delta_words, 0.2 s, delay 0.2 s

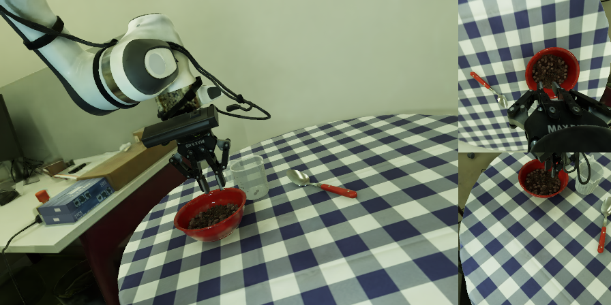R -120 252 606, 0 100 0, -99 0 12, 30. Camera 348, -10 30 95, 95 32 0

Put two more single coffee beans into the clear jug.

R left 13 down 12 near 34 cw 13 close 14
